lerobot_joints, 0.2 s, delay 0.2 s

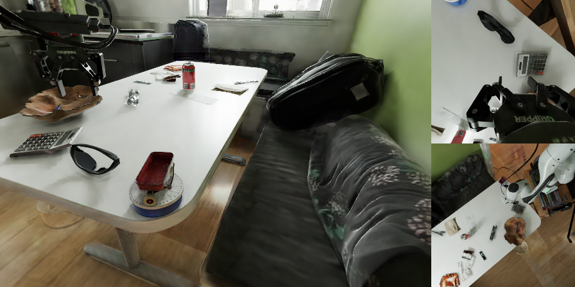R joints -5 3 17 -147 2 150 -44, 436 94 140, -3 1 -100, -79 61 3, 72. Camera 263 -508 317, 66 55 -51, 65 -76 3
{"j1.pos": -4.8, "j2.pos": 2.6, "j3.pos": 16.6, "j4.pos": -146.7, "j5.pos": 2.2, "j6.pos": 149.7, "j7.pos": -43.6, "grip.pos": 82}

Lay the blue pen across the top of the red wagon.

{"j1.pos": -0.2, "j2.pos": 4.7, "j3.pos": 19.7, "j4.pos": -144.1, "j5.pos": -2.0, "j6.pos": 150.7, "j7.pos": -34.8, "grip.pos": 81}
